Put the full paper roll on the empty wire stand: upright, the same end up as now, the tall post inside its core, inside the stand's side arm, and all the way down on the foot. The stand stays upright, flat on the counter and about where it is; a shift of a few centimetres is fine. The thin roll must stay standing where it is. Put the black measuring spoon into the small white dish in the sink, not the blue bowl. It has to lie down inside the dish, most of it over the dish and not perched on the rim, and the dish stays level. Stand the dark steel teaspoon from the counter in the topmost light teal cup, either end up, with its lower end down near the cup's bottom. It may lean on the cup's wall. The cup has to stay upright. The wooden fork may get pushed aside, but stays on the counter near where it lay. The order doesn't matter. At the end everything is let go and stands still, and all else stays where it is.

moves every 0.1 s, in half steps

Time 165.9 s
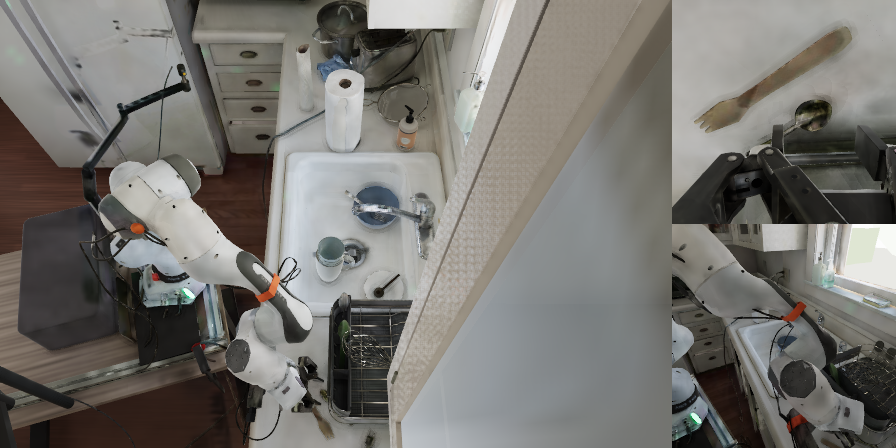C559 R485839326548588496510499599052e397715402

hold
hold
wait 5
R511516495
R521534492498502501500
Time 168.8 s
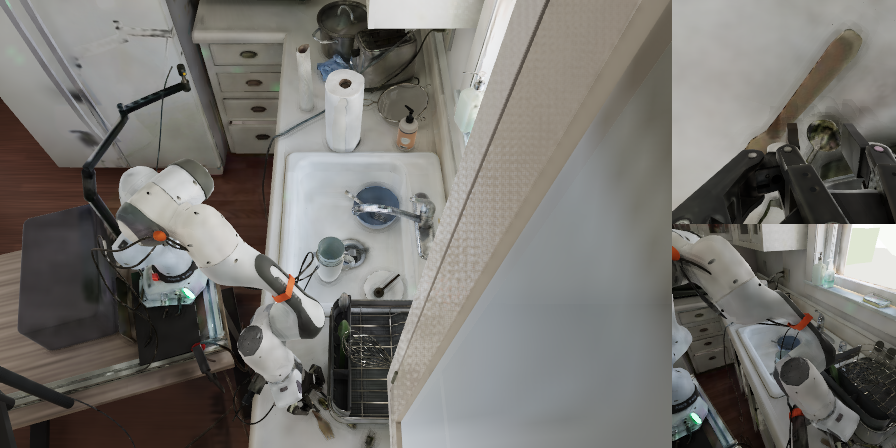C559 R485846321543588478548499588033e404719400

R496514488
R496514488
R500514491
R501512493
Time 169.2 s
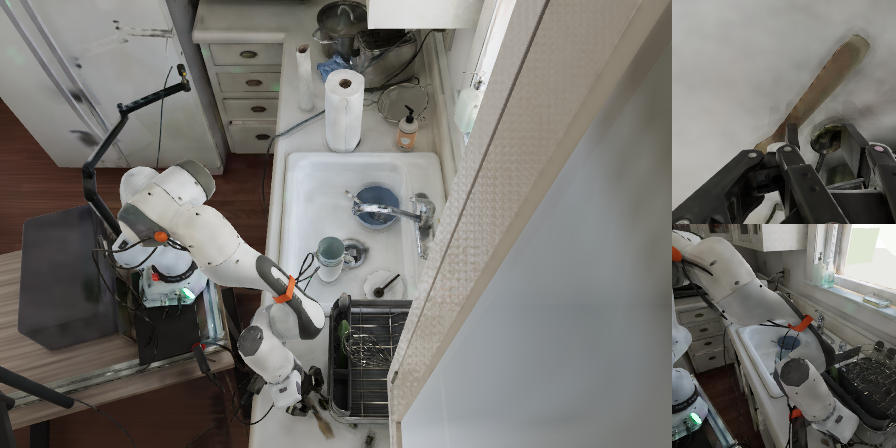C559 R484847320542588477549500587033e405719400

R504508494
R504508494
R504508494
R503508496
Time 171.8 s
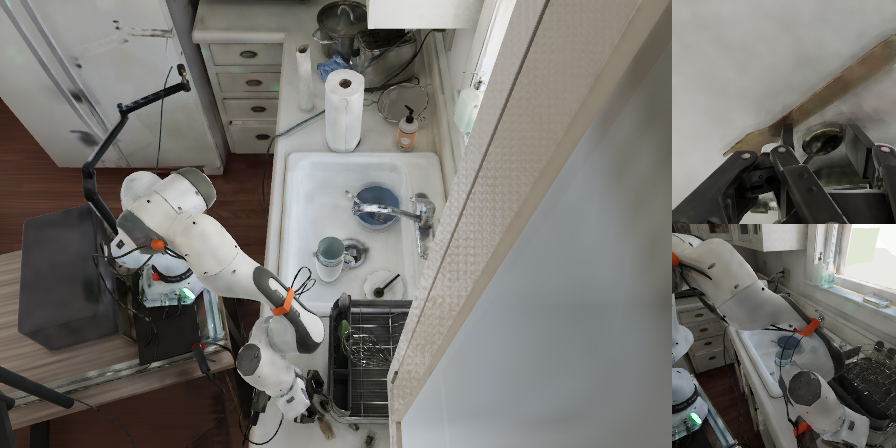C559 R487849319545588487525501597039e405720396

R512474505502492490500
R511474504503492492500
R508474503501494493500
R504478504500496496500
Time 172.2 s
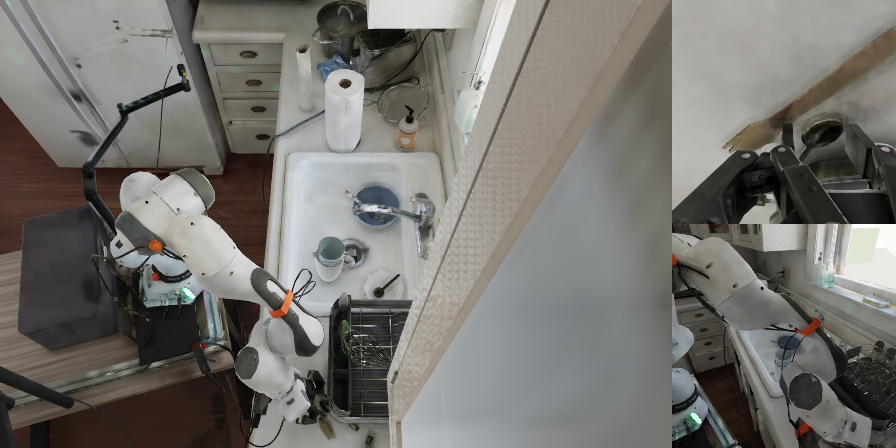C559 R489847318548587489523500597039e404720396

R502482508
R498488510
R496494509
R492500506
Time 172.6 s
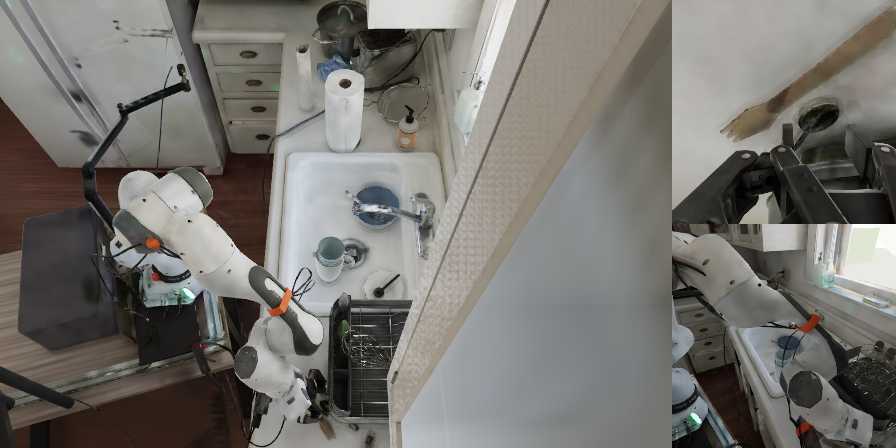C559 R490845319550586489522499598039e403720396

R489504505
R491506505
R495504503
hold
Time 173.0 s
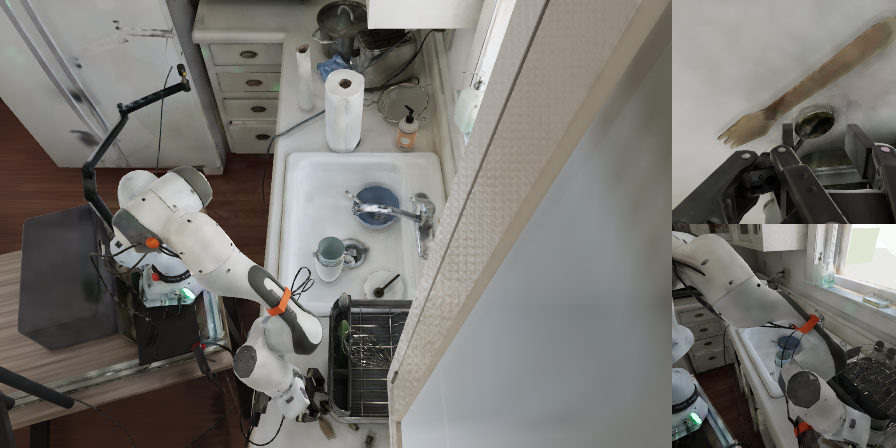C559 R489846320549587490522499598039e403719397

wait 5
R504504496499500498500
R508508494498500496500
R512512494497500495500
R514516493
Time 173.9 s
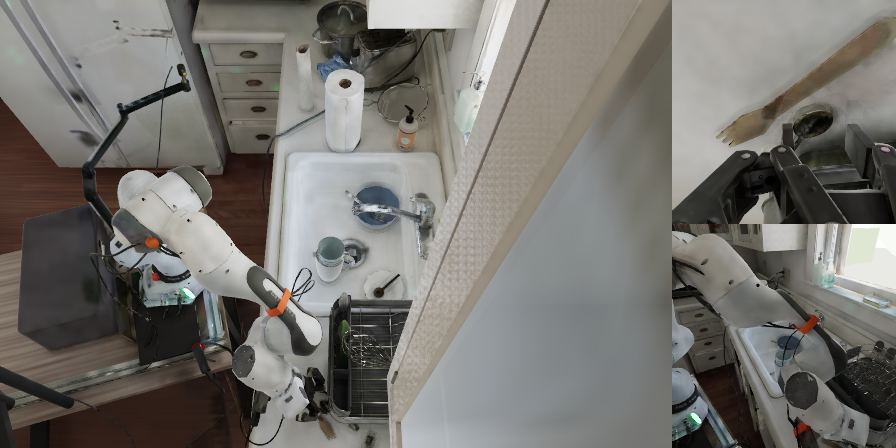C559 R489845320551586490521499598039e403719397

R515522490
R513526487
R512526485
R512522485
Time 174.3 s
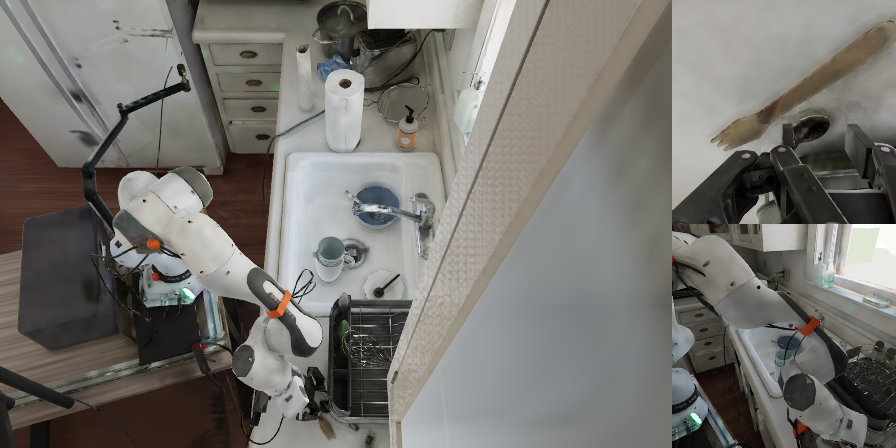C559 R489847321551585490521499598039e403720396

R514516484
R513512482
R515512481
R513512482
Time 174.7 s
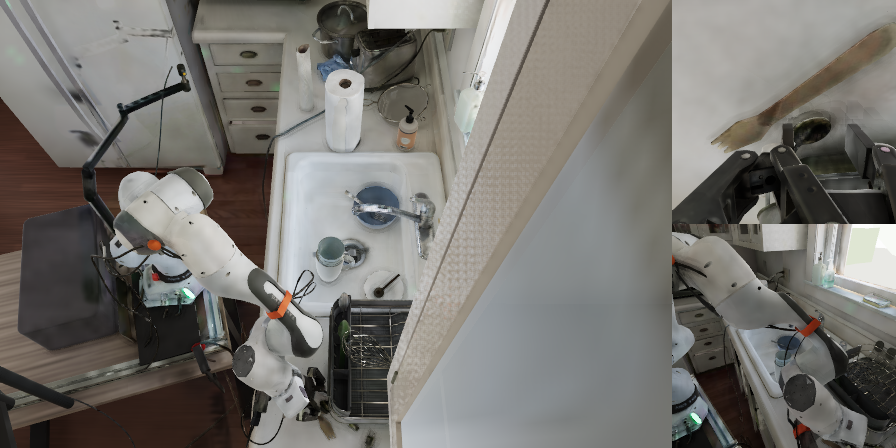C559 R489847320551585490521499598039e404720396

R512512485
R510510488
R505506493
R503502496
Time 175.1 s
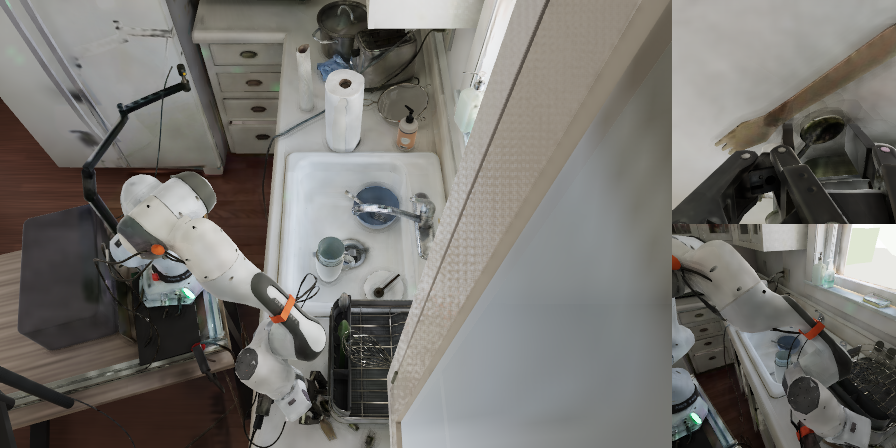C559 R491848318551585489522500598039e405722394

hold
R497502504
R497502504
R497502504
R497502504
R497502504
R497502504
R497502504
R497502504
R496502504
R494502505
R494502505
R494502505
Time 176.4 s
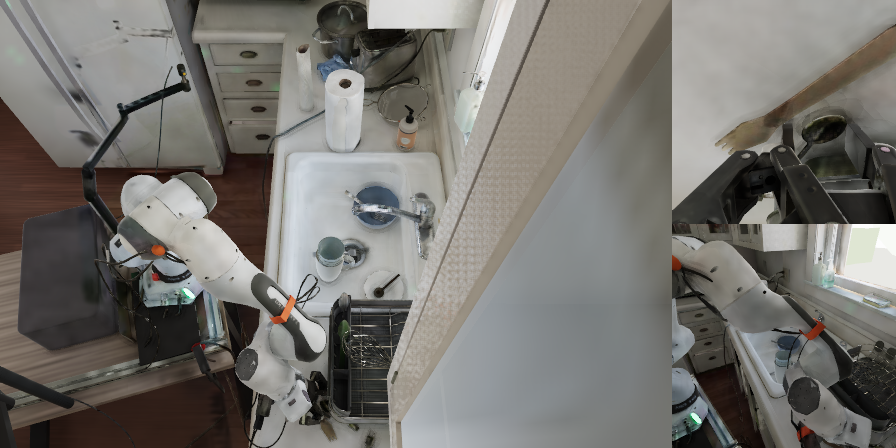C559 R491849318551585489522500598039e405722394

R494502505
R494502505
R494502505501500502461
R494502505501500502461
R495504507503500501464
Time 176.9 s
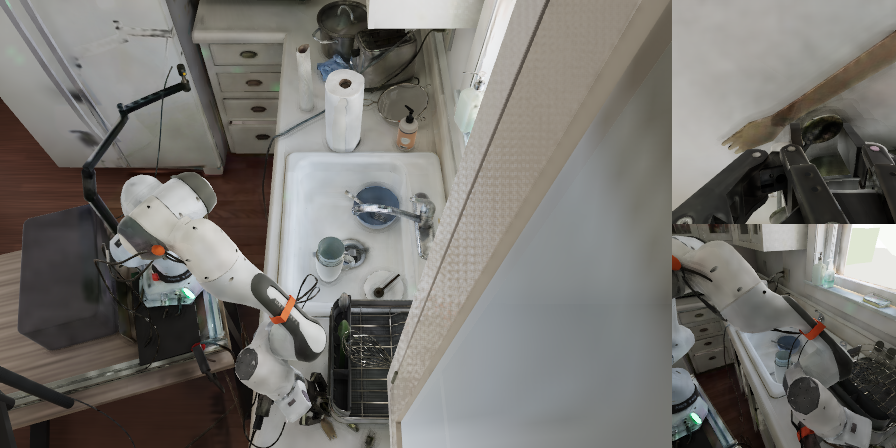C559 R491848318551585488522501598028e405722394

R496504509503500501471
R496504509503500501471
R496504509503500501471
R496504509
R496504509
R496504509
R497504508
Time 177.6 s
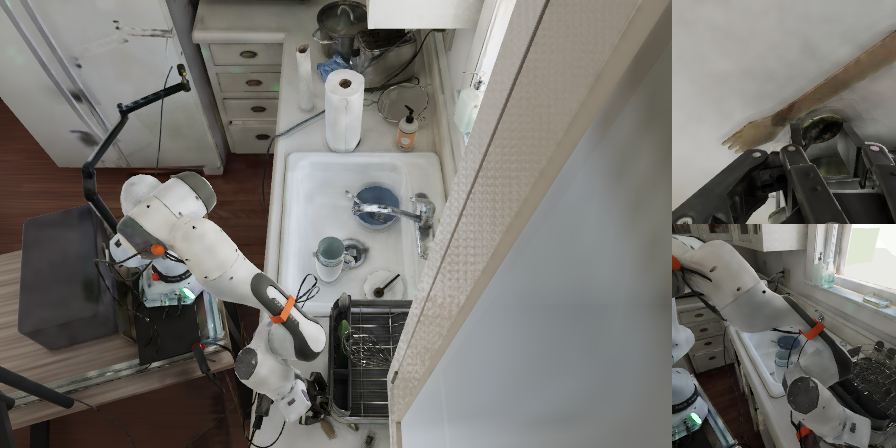C559 R491848318551585488522500598028e405721394

R496504506
R498504505
R498504505
R498504505
R498504505
R498504505
R499504503
R499504503
R499504503
R499504503
R499504503
R499504503
R499504503
R492494506
R484484508
R455480518
R431478524
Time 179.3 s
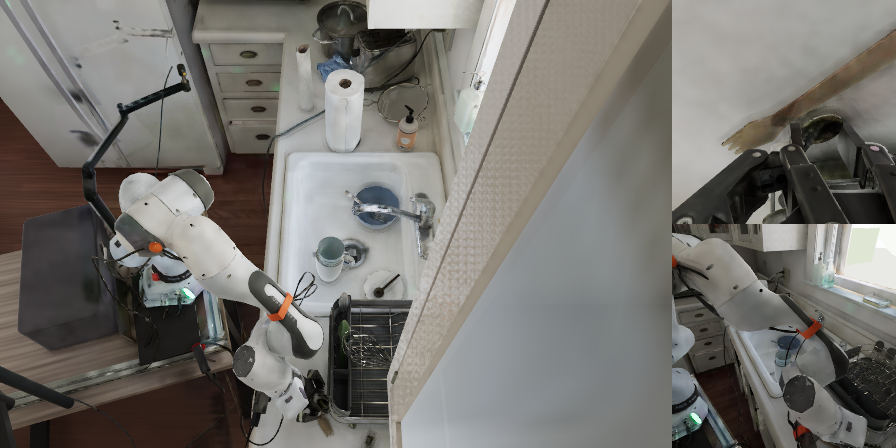C559 R488848320550586489522500598028e403720396

R422478524
R416474525
R421472525
R430470522
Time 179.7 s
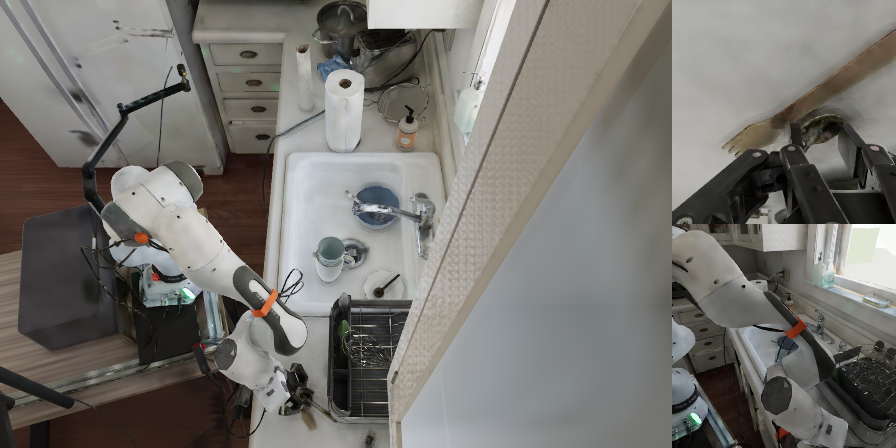C559 R476848324549586489523499597028e398716399

R442468518497498495490
R460468509497498495490
R472464503497498495490
R481460498496498493490
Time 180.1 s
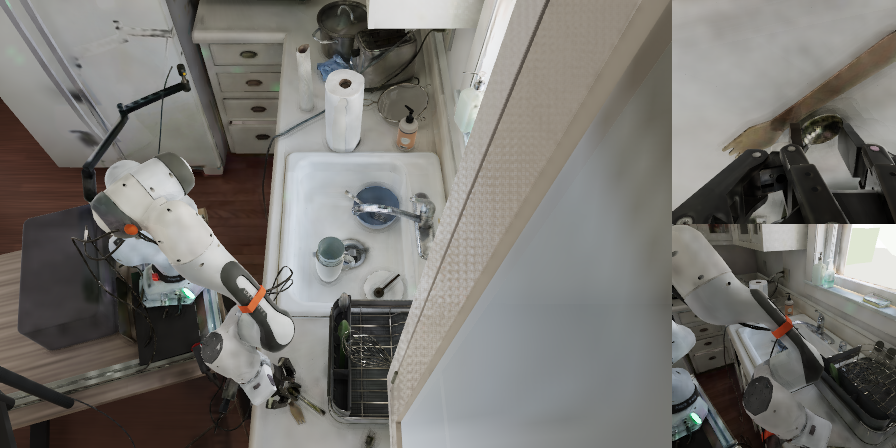C559 R468848328548587490523499597028e393714402

R486456494496498493490
R489454492496498493490
R492452488496498493490
R494452488496498493490
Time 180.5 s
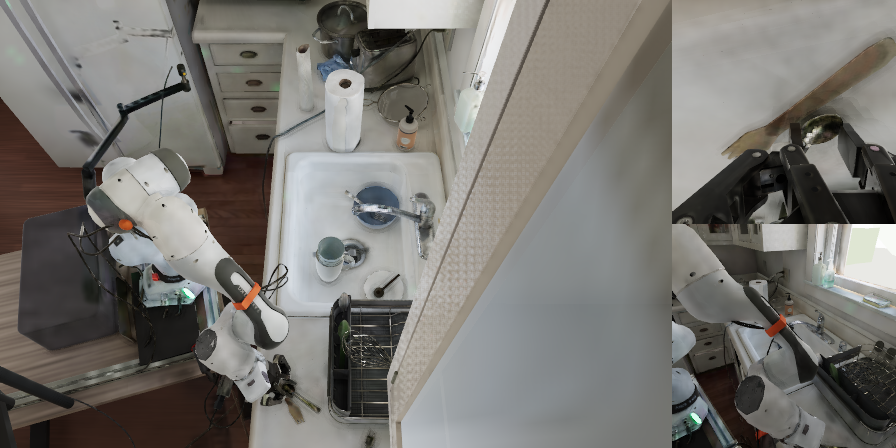C559 R465847330548587490523499597028e391712404

R494452488496498493490
R497456486496498493490
R501458484496496493490
R504462482495496494490
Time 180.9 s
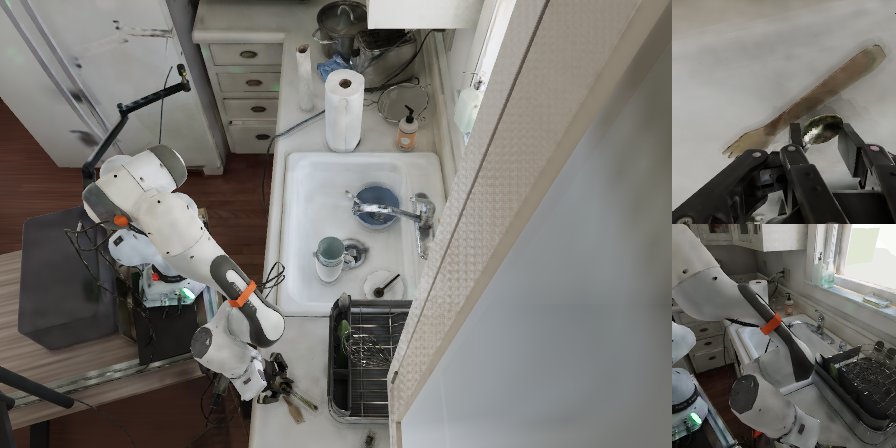C559 R463846331549587490523498597028e389712406

R508464480495496494490
R510464479496496496490
R509464478496498496490
R510468479496498496490
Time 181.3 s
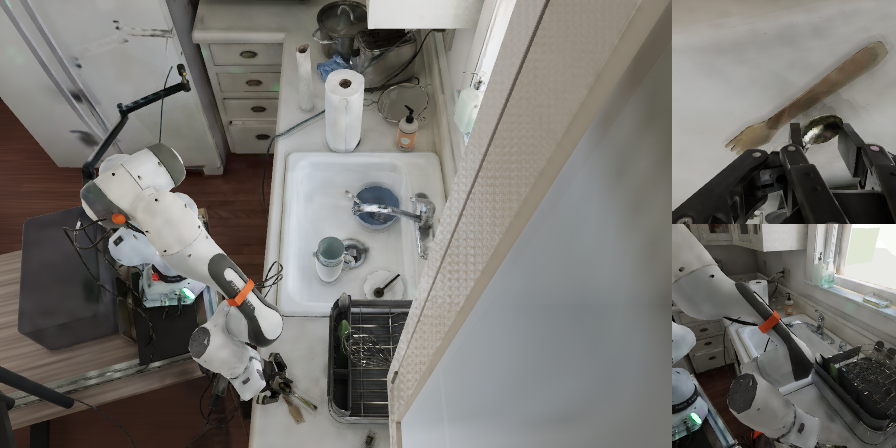C559 R463844330550586490522499598028e388711407

R510476484
R508488489
R506498495
R503504496
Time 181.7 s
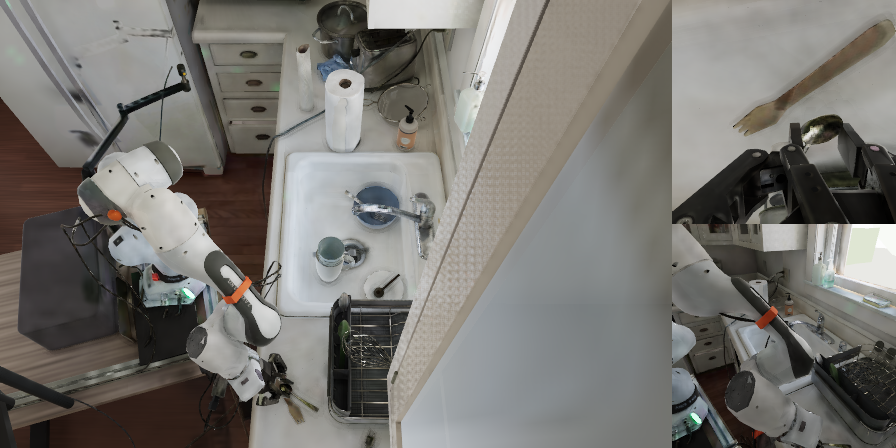C559 R464840328551585489521500598028e387711408

R502506499
R502506499
R502506499
R501506497
R501506497
R501506497
R501504497
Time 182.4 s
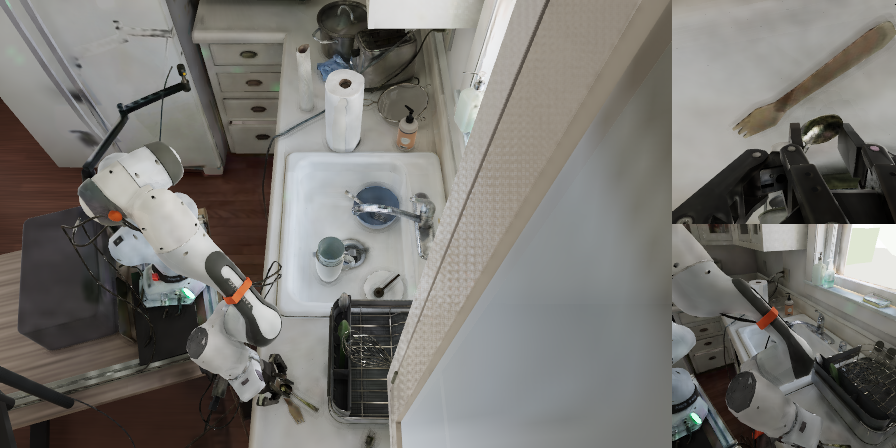C559 R464841328551585489521500598028e387711407

hold
hold
hold
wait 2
R497470529503506501490
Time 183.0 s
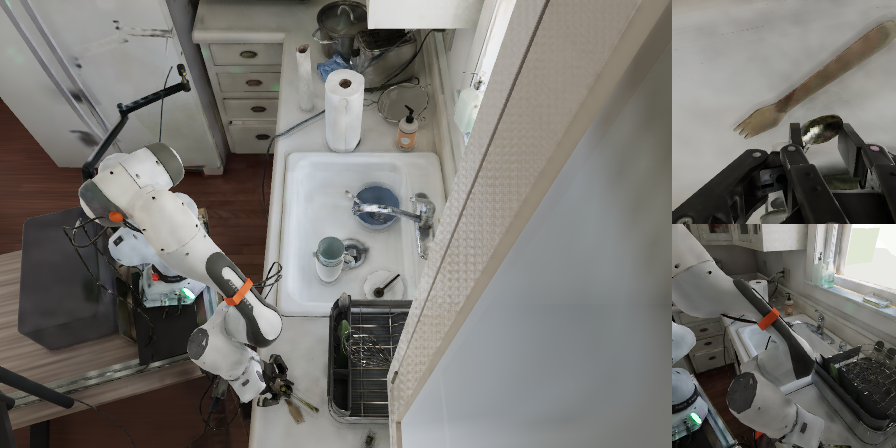C559 R464841328551585489522499598028e387711408

R493438557505510502490
R492426585505514502490
R488422609504514500490
R482428619503514501490
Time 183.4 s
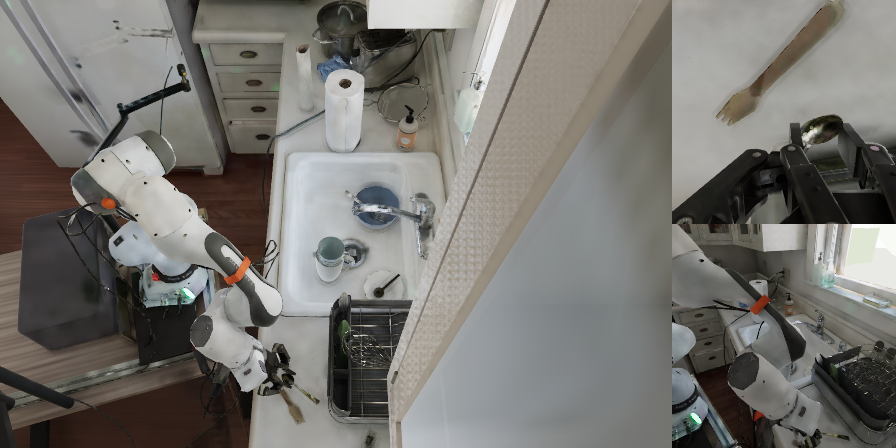C559 R465834335549587490528496596028e381709415

R474444621503514501490
R470454618501514502490
R468462615501514502490
R470466614499514503490
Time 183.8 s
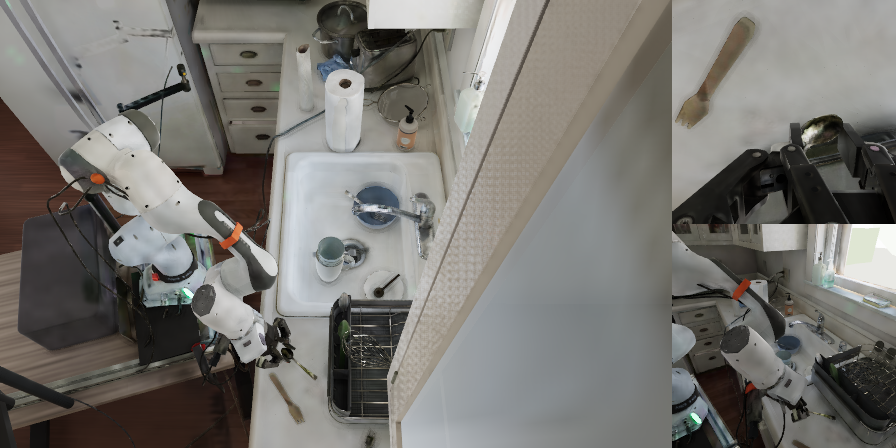C559 R464828351547588490534492594028e371707428

R471466611499514503490
R469466608499514503490
R471468607501514502490
R471470607501514502490
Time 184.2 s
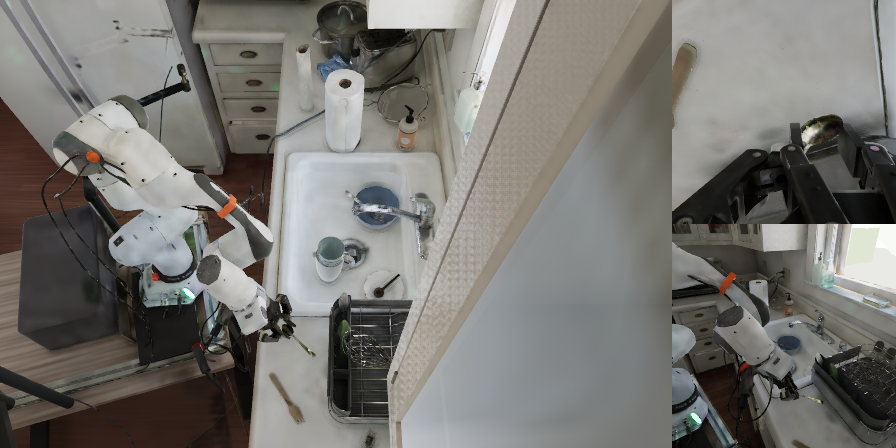C559 R464824366545589489540491591028e363709441

R474470603501514502490
R480472602502514504490
R486474601502514504490
R491478597502514504490
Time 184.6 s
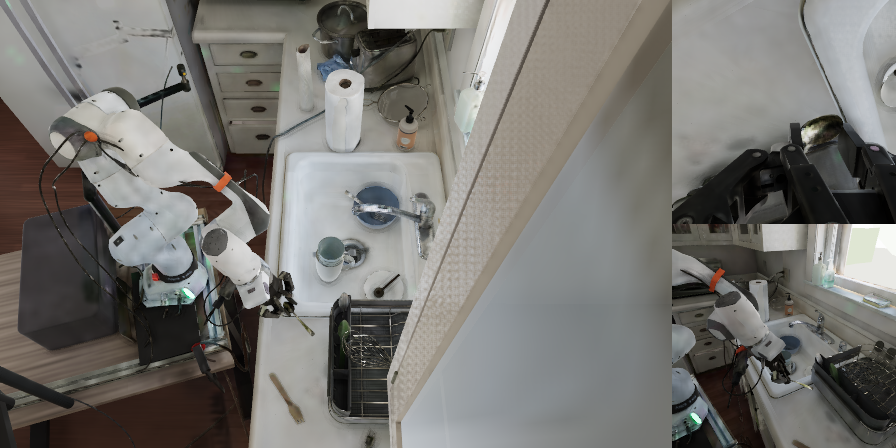C559 R464820380542590489546490588028e355714453

R495482588511520504490e453550584
R498486580519524506490e470540569
R504488574528528511490
R516486571535532511490
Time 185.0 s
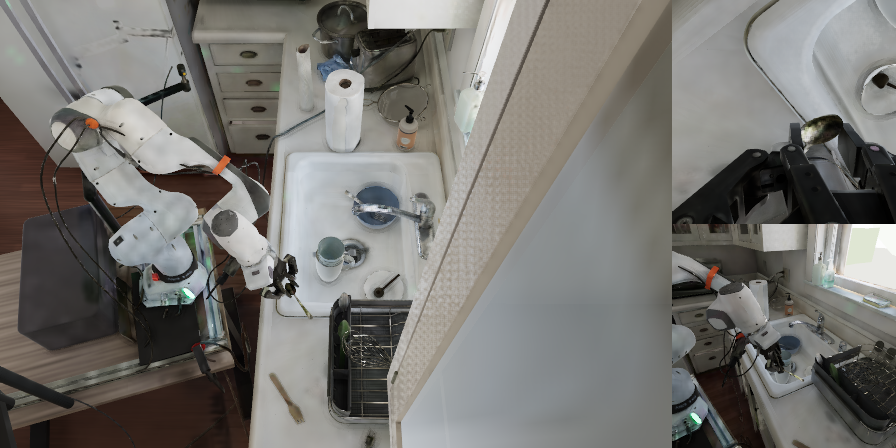C559 R465819393536593493556484581028e351718461

R530484568539534511490
R540486570539536511490
R549490569542536512490
R555496573545534513490
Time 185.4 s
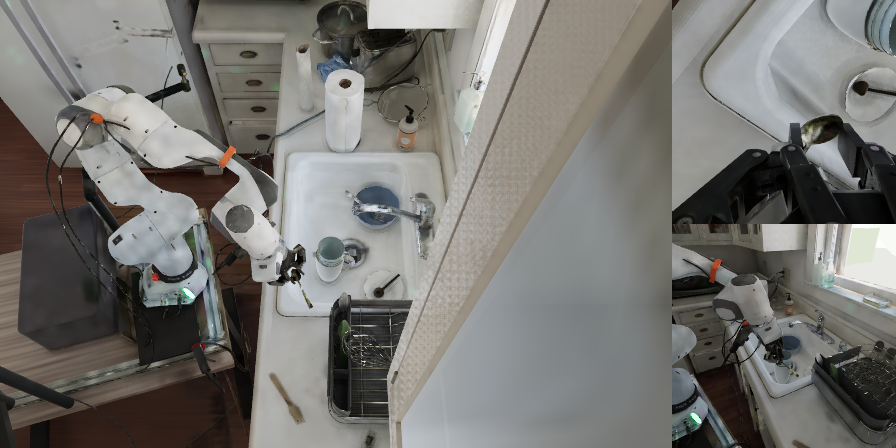C559 R469818403530595504571475566028e355718461

R562500574547534512490
R567500574548534511490
R571502574549534513490
R571502574549534513490
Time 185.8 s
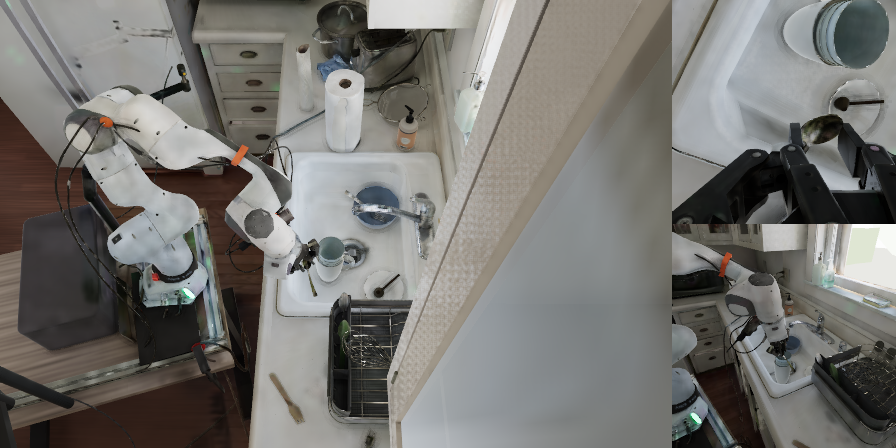C559 R476818412525595519583469547028e362714455

R570502577549534513490
R568502577549534513490
R566502581549534513490
R562500583549534513490
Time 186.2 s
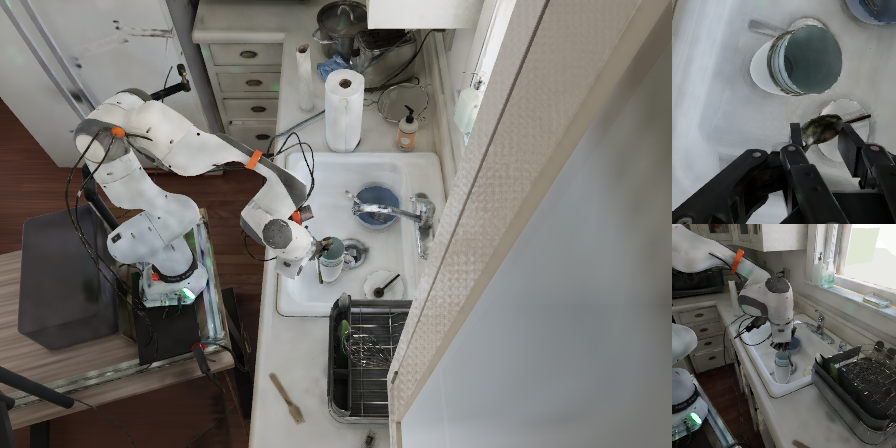C559 R484819422523591535591468524028e370710447

R559502585551534512490
R558502587549536513490
R551504584547534512490
R546502578541530510490
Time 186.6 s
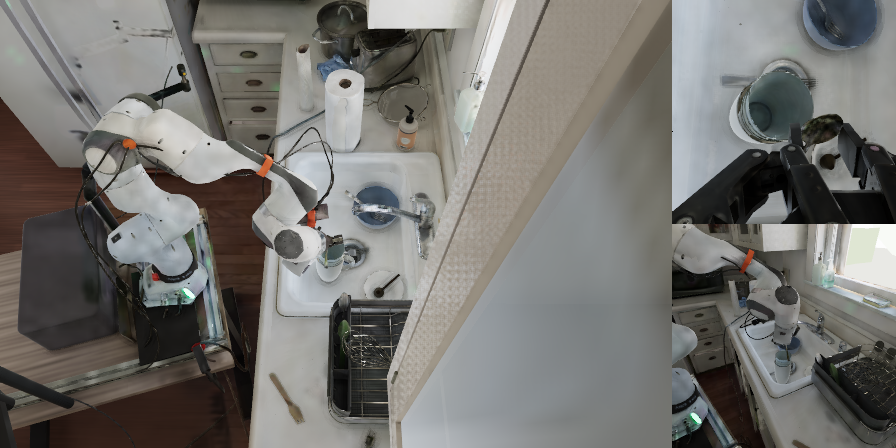C559 R490820432524583550596471502028e377709440

R539502568536524509490
R529498548527518504490
R526498543522514504490
R523498540520514503490
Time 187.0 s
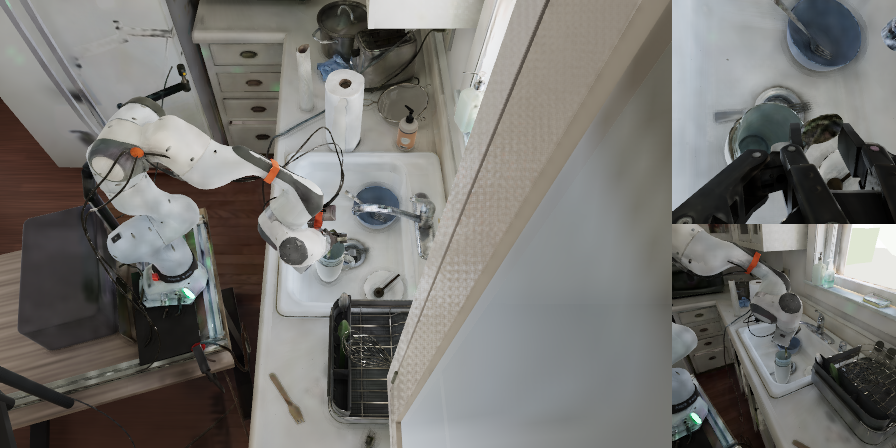C559 R493821438526578557596476490028e380709436

R521498541517514503490
R520498539517512503490
R518498536514512502490
R518498536514512502490
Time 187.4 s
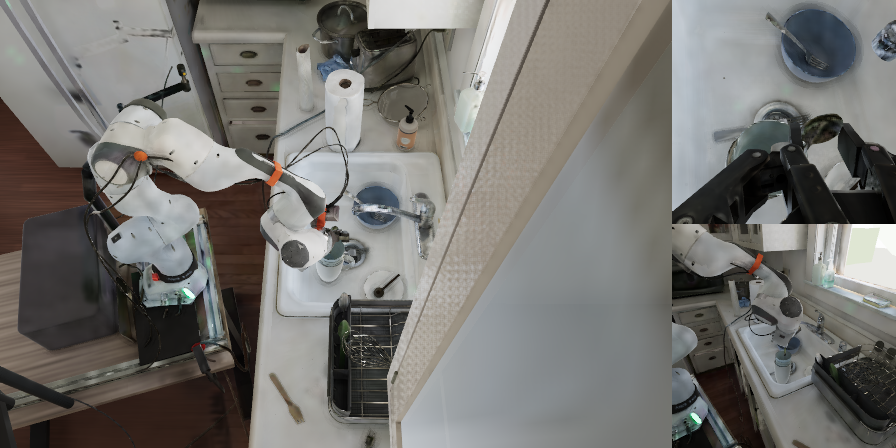C559 R495821441527575561596479484028e382708434

R518500536514512502490
R516500532512510501490
R515500526509508500490
R513498520505506497490
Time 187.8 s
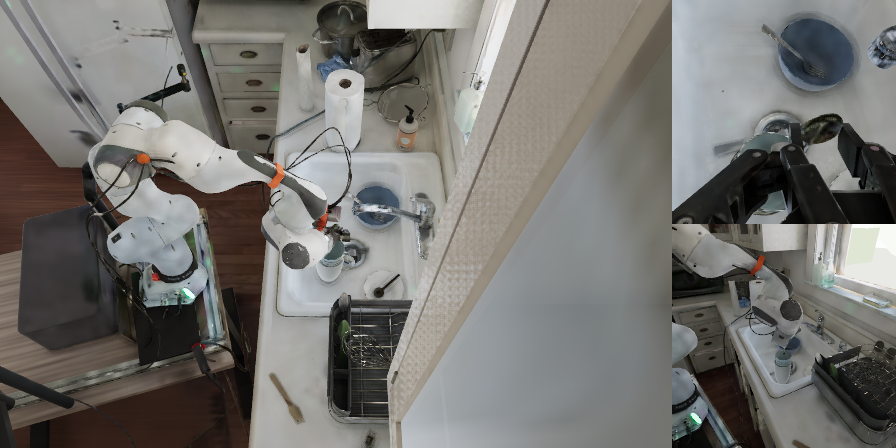C559 R496821443527572563596481480028e383709433

R512498519504506498490
R511498517
R511498517
R509498513
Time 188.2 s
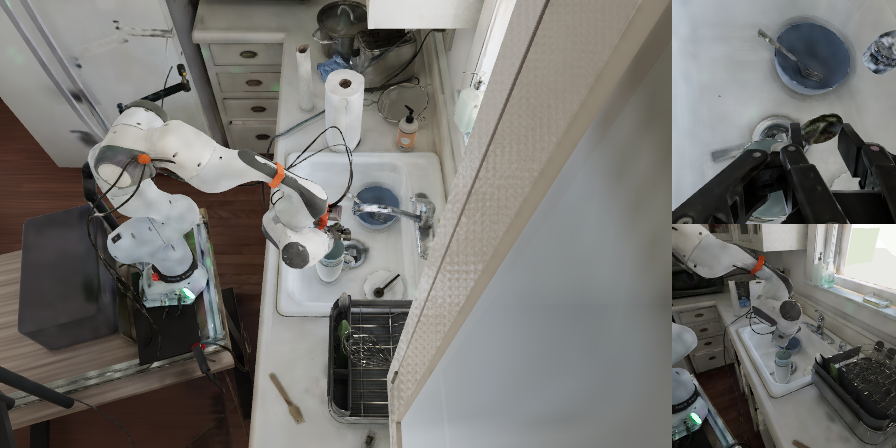C559 R497821445529571564596481479028e383709433

R505500509
hold
hold
hold
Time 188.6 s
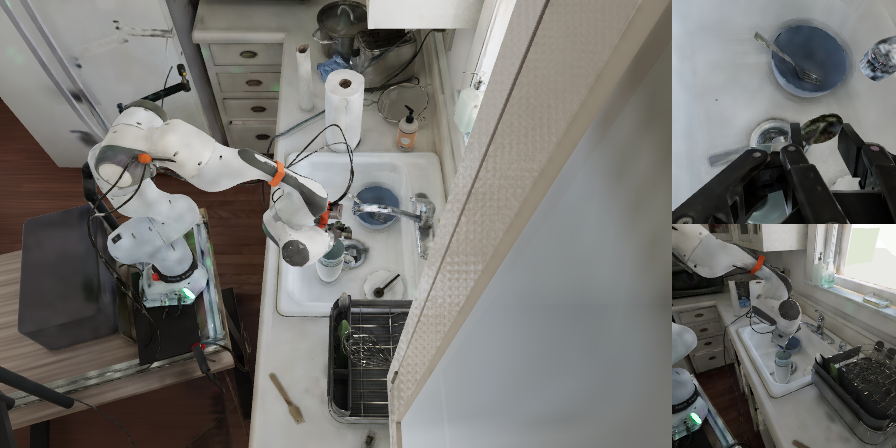C559 R497821446529571564596480478028e383709432

R498502496
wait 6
R494522496504498503490
R492544497505498506490
R488572495505498506490
R486592494505496506490
R485592497504494503490
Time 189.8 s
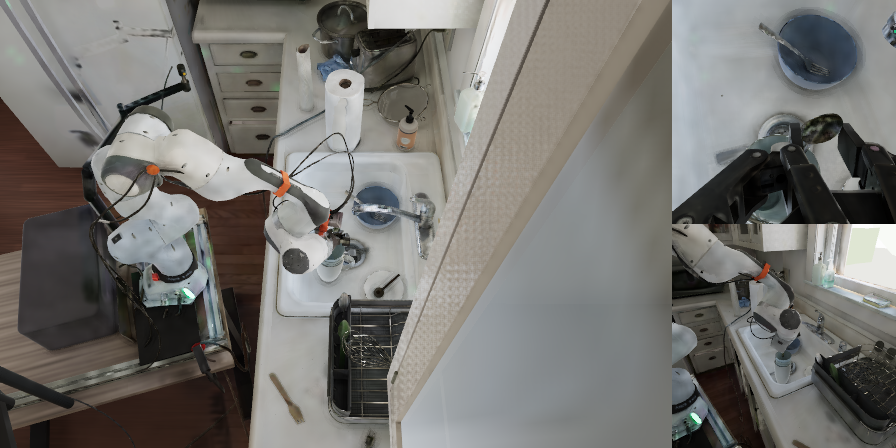C559 R496830445528571565596485475028e388709427

R484592499504494500490
R487584502502494499490
R492562502501494497490
R496552504500494496490
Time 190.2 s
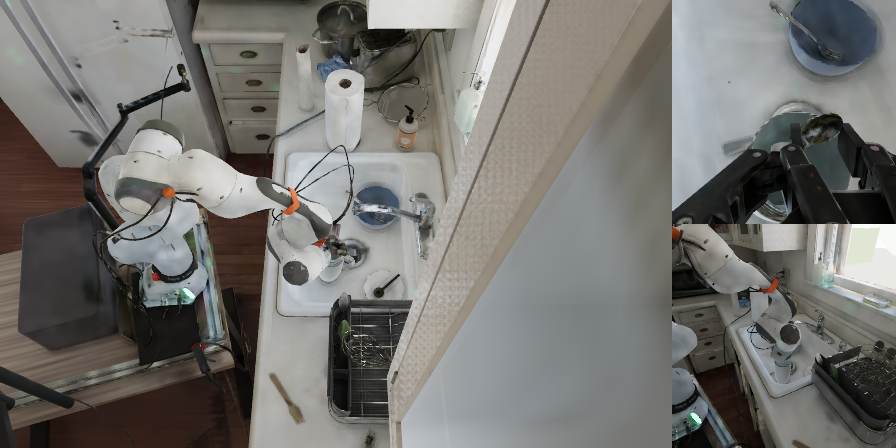C559 R493842444526571566596487476028e395711418

R498544505500494496490
R501540506499496494490
R504528507502496495490
R505524509502496495490
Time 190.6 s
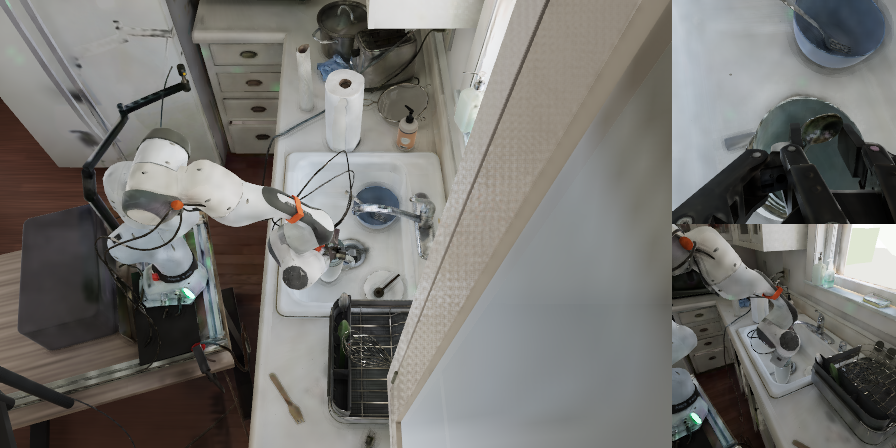C559 R492847444526571566596487476028e399713413

R506520508500496496490
R508520507499496494490
R508520507499496494490
R511518508501496493490
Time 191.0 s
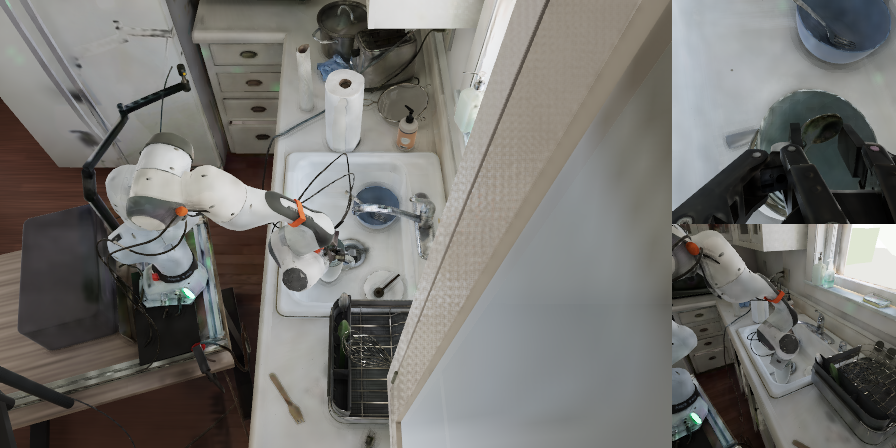C559 R492850444526571566596487476028e401714411

R510518506501496493490
R510514506501496493490
R512508505500496496490
R512504505500496496490
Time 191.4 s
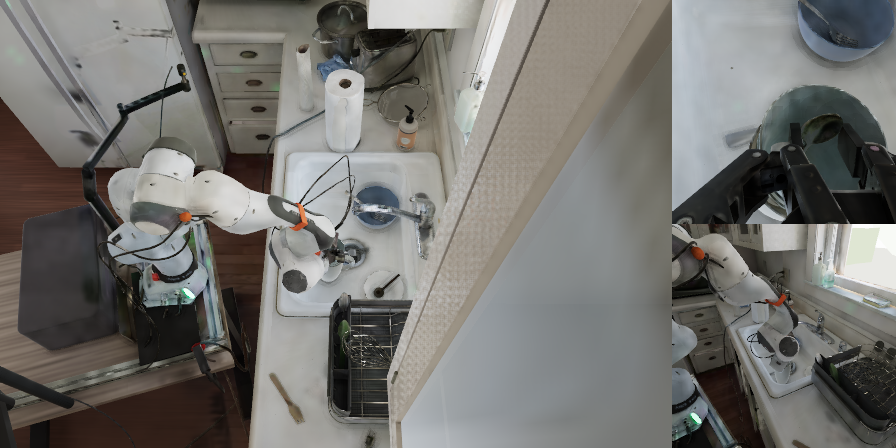C559 R492852444526570566596487476028e402715409

R512500505499496494514
R509500504499496494511
R509500504499494494511
R506500504
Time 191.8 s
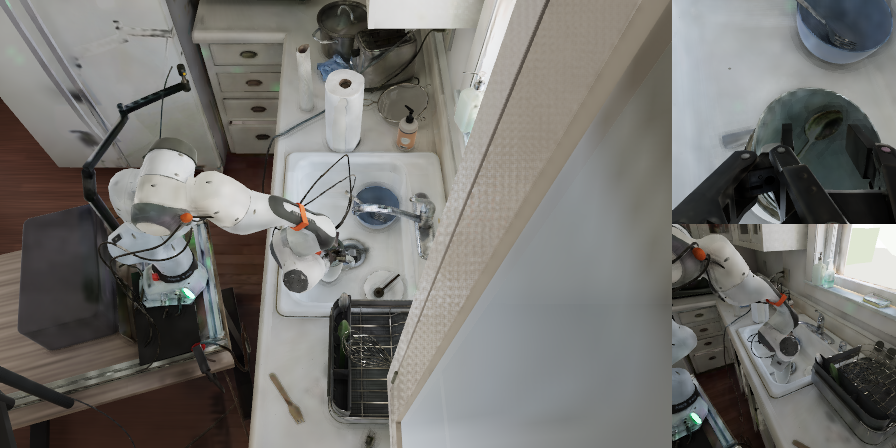C559 R493852445526570566596485477039e403716408

R505500502
hold
hold
hold
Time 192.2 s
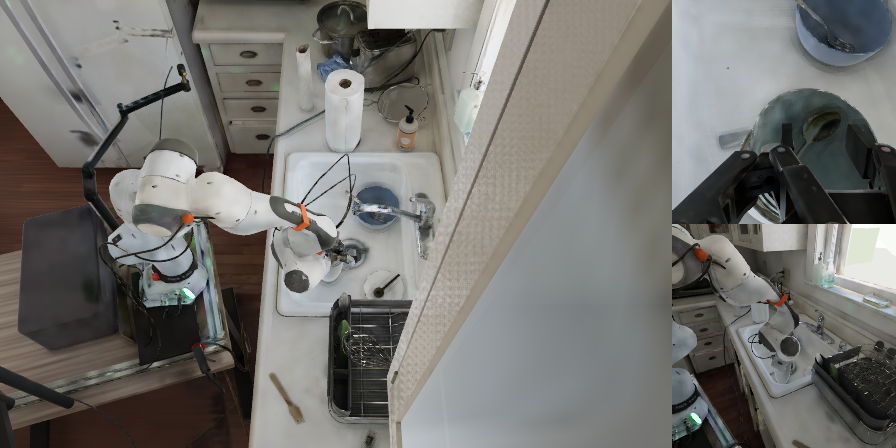C559 R493852445526570567596484478039e403716408

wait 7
R495478498
R491454496
R487432493497498499500
R483414488493496499500
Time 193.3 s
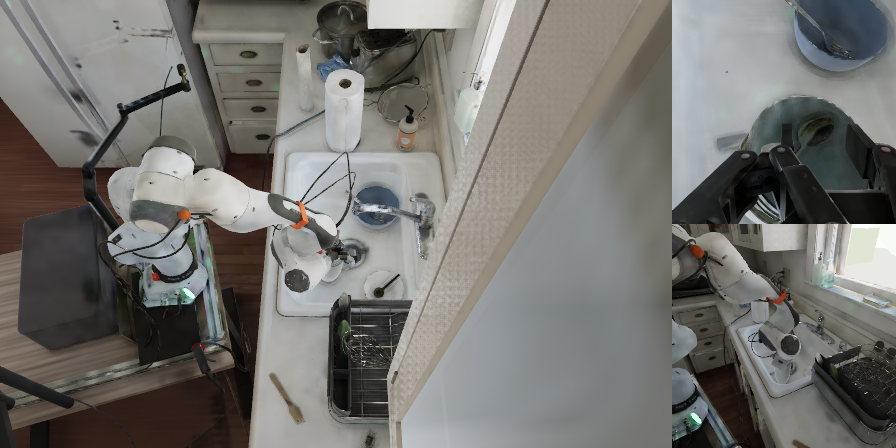C559 R494848445527569567596482480039e401714411

R472402480482490496500
R458398474470482495500
R441404458461476493500
R429412444454472494500
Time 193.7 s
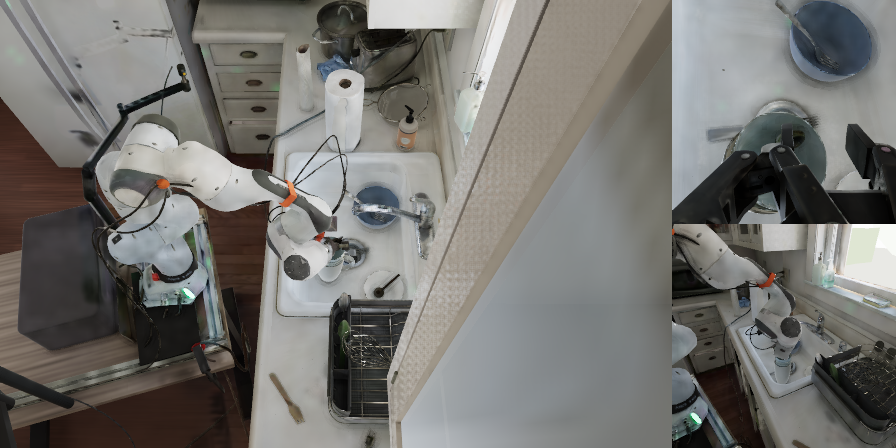C559 R494835443526574562596473492039e390710424

R424432431452472493495
R424450420452472493495
R423470411453472490495
R424482404454470490500
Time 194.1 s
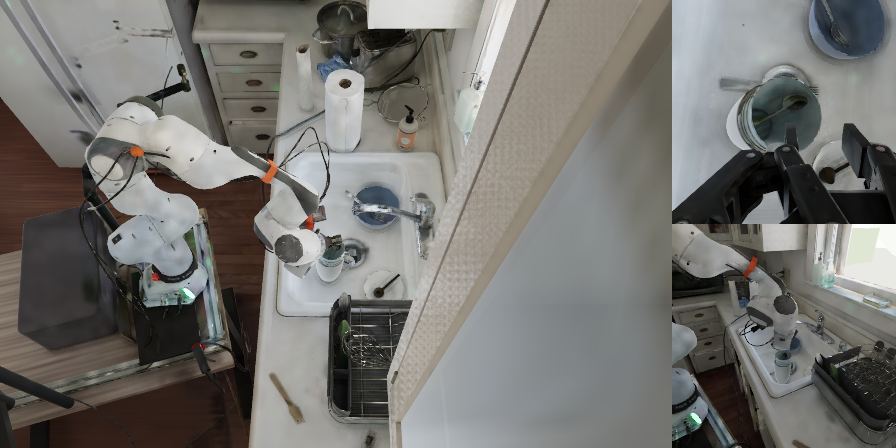C559 R488826433525584548593466512033e378709438

R426490398454470490500
R427492396455468491500
R431492394455468491500e448514556
R433492395454470490500e448514553
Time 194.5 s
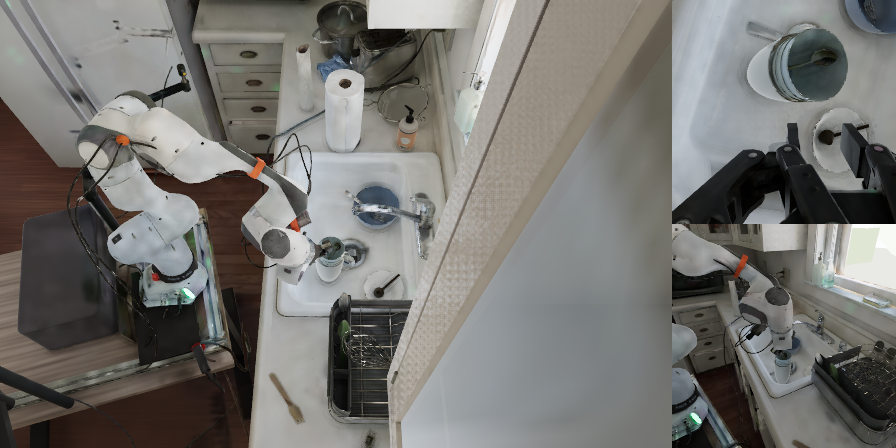C559 R482824420525590535587463533032e371710444

R437494393456470489496
R439496397455470487500
R441498397453468488494
R444498398453468488500
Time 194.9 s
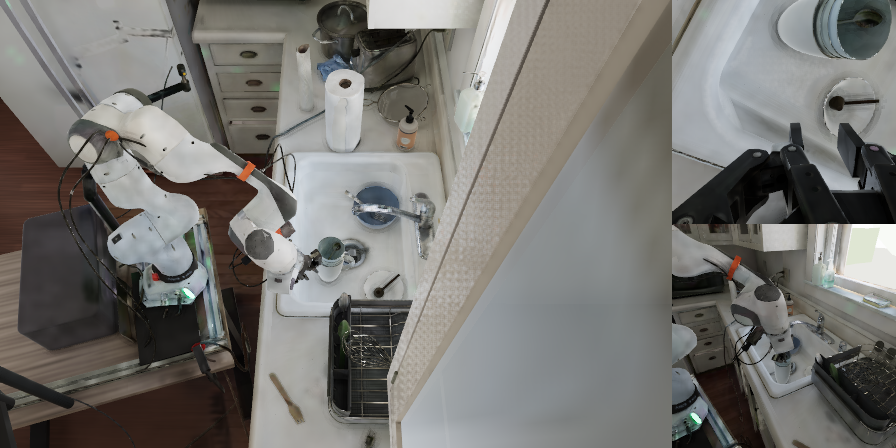C559 R477823405529593522577464552027e367711448

R447500399453470488500
R450502402454470490500
R453504398462472492500
R455506397468472494500
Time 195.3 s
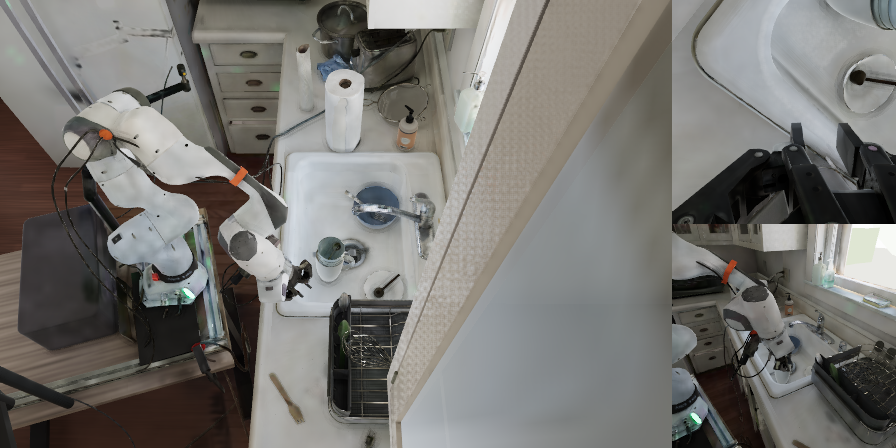C559 R473822392534594509566470569026e364711449

R457508398474474497500
R462512394477474498494
R467518391479474499494
R472522391480476501500
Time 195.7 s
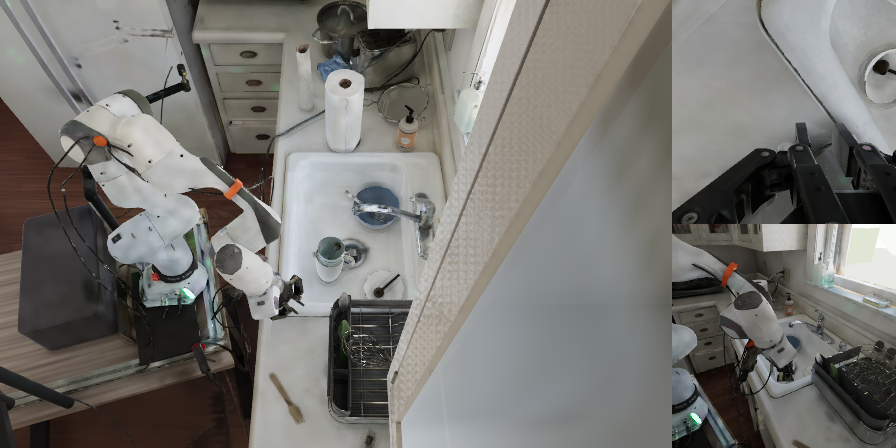C559 R469822378537593503556475579020e365710446

R478526390482476500500
R486526388482474500500
R491524390484474499500
R492524387484474499495
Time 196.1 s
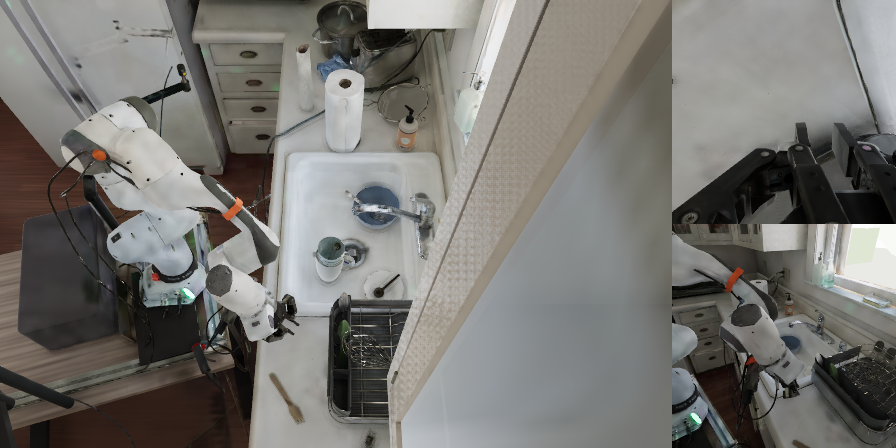C559 R466825364539592500546480587019e370708437

R494524386484474499495
R495524388484474499500
R495526388484472499500
R495530388484472499500
